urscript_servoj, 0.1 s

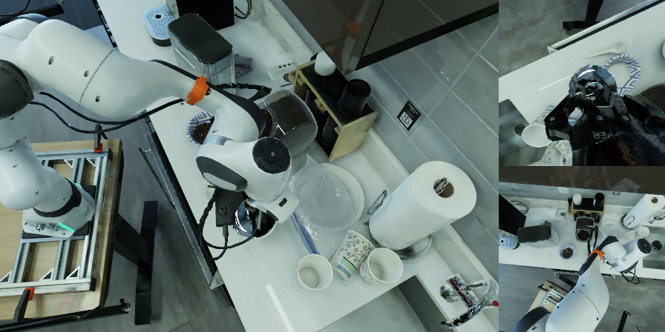R joints 34 20 -49 -110 19 117 -25, 572 -108 137, -9 4 -99, 1 100 4, 42. Camera 544 -410 988, 3 46 -89, 100 -6 0
servoj([0.5931, 0.3483, -0.8622, -1.9207, 0.3273, 2.0498, -0.4284])
rq_move(128)

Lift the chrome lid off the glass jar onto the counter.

servoj([0.4445, 0.5626, -0.8036, -1.6855, 0.4024, 1.8891, -0.4518])
rq_move(251)
